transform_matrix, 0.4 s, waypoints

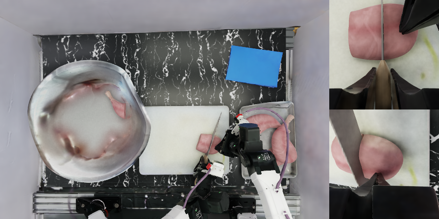R 282 -222 57, 9 28 -96, -30 -91 -30, 0. L 223 -169 43, 77 -26 -58, -31 -95 2, 20. Camera 455 0 852, -2 1 -100, 0 -100 -1
right matrix: 0.952 -0.295 0.086 0.282 -0.307 -0.909 0.283 -0.222 -0.005 -0.296 -0.955 0.057; gripper: 0.000
left matrix: 0.560 -0.310 0.768 0.223 -0.168 -0.950 -0.262 -0.169 0.811 0.018 -0.585 0.043; gripper: 0.020

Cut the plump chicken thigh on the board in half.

right matrix: 0.949 -0.306 0.075 0.285 -0.314 -0.909 0.275 -0.223 -0.016 -0.284 -0.959 0.048
left matrix: 0.611 -0.308 0.729 0.224 -0.202 -0.952 -0.232 -0.155 0.765 -0.005 -0.644 0.052; gripper: 0.000
